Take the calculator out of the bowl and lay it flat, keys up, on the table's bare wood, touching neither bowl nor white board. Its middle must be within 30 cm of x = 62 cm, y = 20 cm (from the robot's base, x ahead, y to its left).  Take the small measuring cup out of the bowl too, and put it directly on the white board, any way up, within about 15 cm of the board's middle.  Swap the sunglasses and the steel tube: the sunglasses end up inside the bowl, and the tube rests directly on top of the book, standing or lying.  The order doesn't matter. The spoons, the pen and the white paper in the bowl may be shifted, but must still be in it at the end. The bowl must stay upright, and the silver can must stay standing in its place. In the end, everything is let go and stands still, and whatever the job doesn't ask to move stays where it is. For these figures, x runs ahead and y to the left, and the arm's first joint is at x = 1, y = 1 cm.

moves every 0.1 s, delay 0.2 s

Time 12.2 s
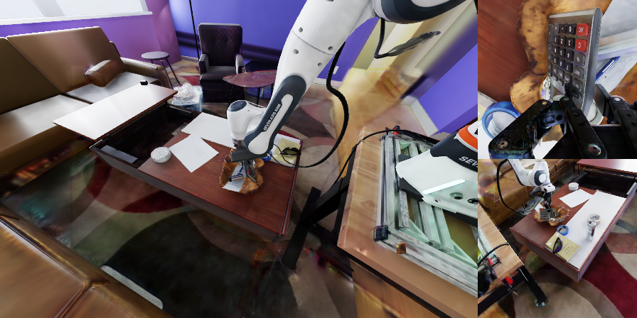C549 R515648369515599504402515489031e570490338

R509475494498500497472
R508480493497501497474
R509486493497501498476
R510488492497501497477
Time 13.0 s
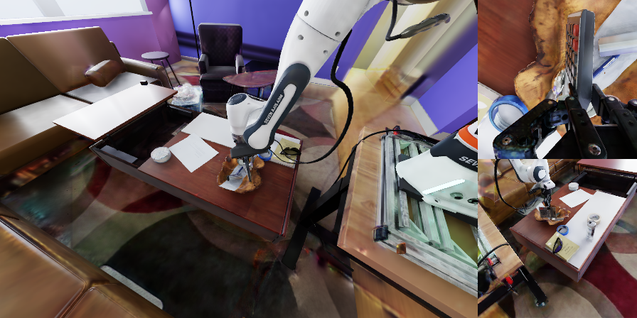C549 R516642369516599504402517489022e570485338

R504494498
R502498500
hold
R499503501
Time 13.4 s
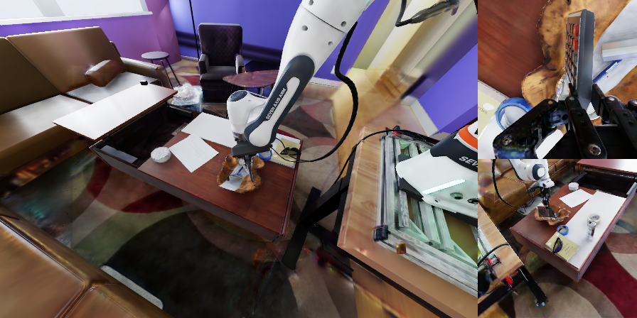C549 R518639368517598502402517489022e571482338

R498503501
R498503502
R498503502
R498503502
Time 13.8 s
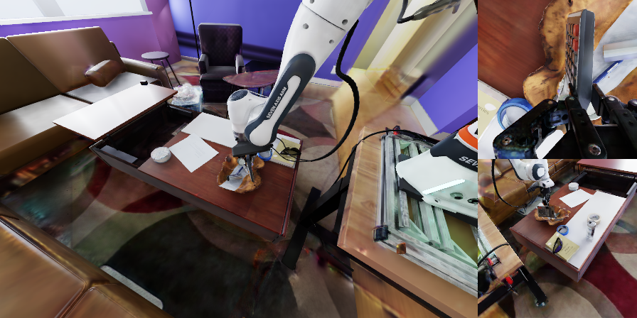C549 R518639367517598502402518489022e571482338

R498503502
R498503502
R498503502
R499490499
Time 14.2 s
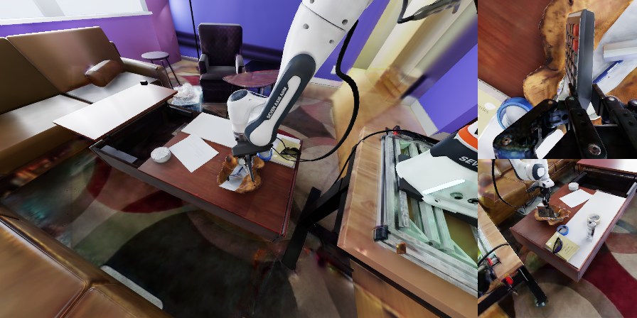C549 R518639368518598502402518488022e571481338

R500476496
R505476484504494496490
R512478470507488491490
R519485457509484488490
R522490452511482486490
R520492463510487489490
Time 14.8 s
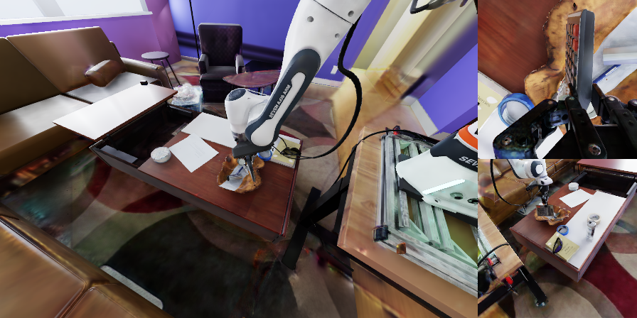C549 R518636362522597507405523478022e570479333

R520493467510487490490
R521492470511486490490
R519492478509489492490
R519492473510488491490
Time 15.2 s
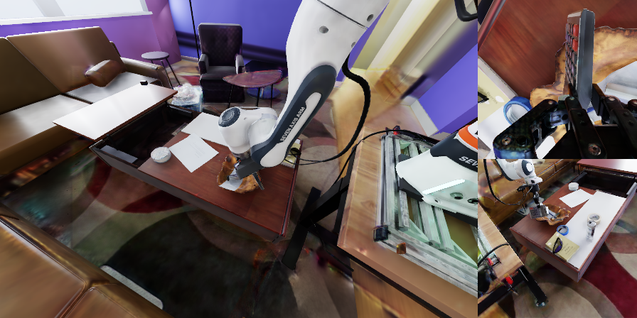C549 R523637349531593520414536465022e567478319

R519493469511486490490
R516493476509489492490
R516495471510488491490
R517497470511486490490
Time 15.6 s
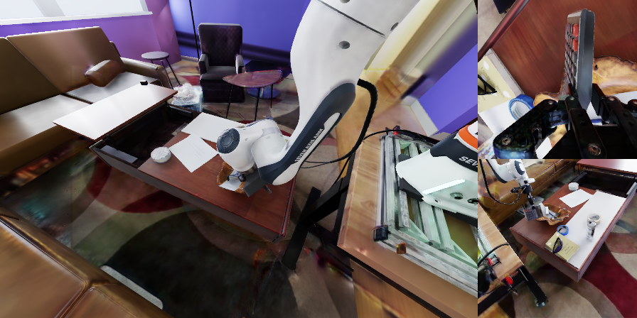C549 R528637339536588531423547456022e566479309

R514498477510488492490
R514501473511487492490
R514502471511485490490
R510501479510488493490
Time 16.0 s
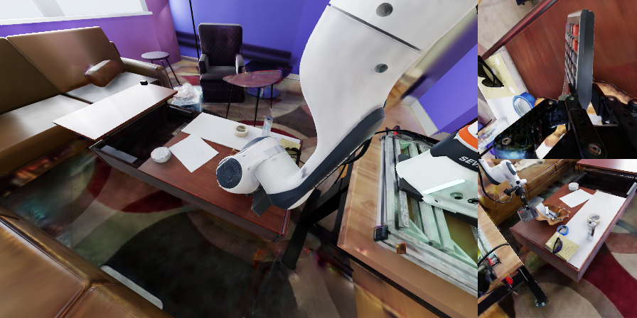C549 R532637329539582542435557449022e566480298

R507505479510486492490
R506508479511484491490
R505519480512482489490
R505531478512481489490
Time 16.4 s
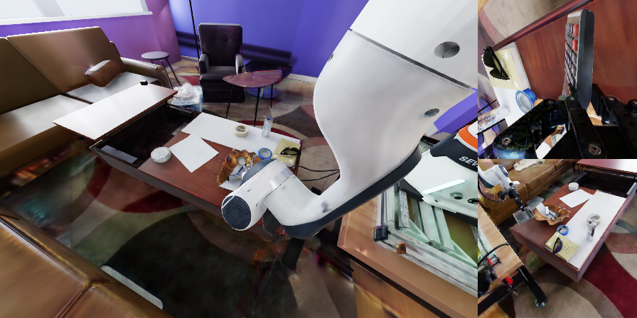C549 R537638321539574555450567445022e566484288

R502531483510485491490
R498537492509485491490
R495541500509485491490
R492538503507488492490
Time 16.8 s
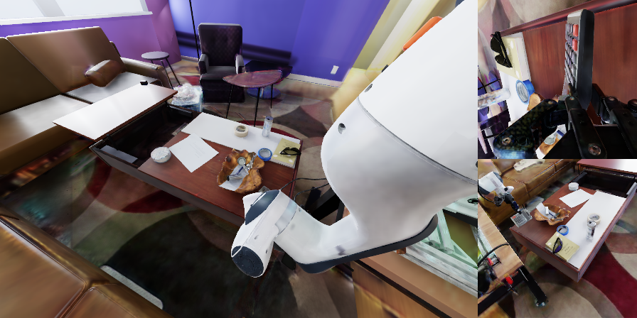C549 R540645314536564568466576445022e567495280

R492535504506492494490
R492529502504495497490
R491523501503496498490
R492514501502497499519
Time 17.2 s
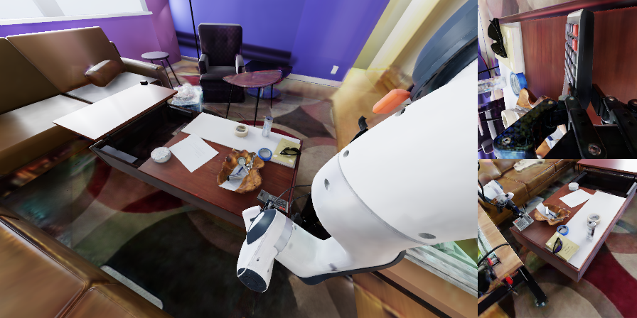C549 R540656315533559574476581446022e568507277

R492507500502498499520
R494506499501498500519
R495504500501498500512
R497502501
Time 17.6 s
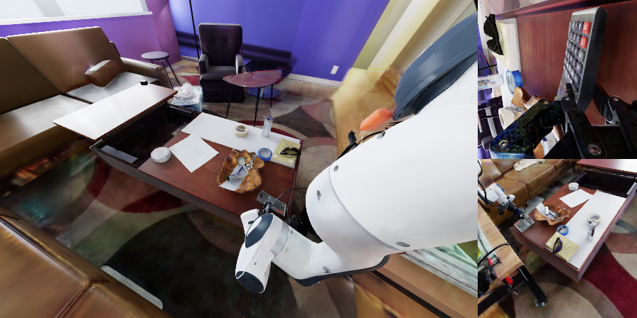C549 R539659315533558574477581447038e568512277

R497501501
R497501501
R498500500
hold
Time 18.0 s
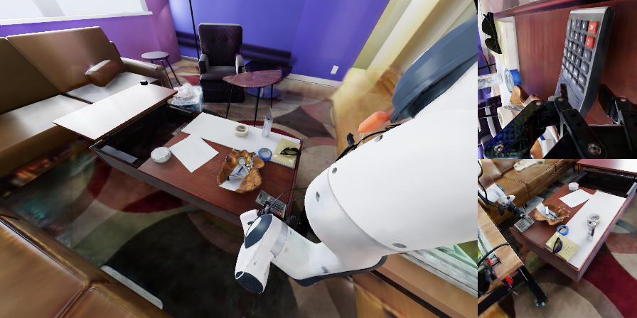C549 R538660315532558575477582447041e569513277

hold
hold
hold
R500505498
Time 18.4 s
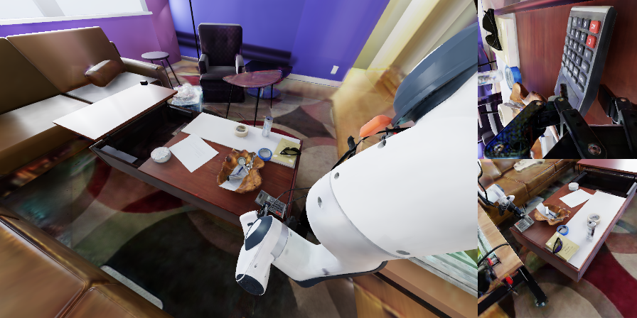C549 R538660315531557576478582447041e569514276

R500510496
R497511490
R496511485
R495508481
R495506479
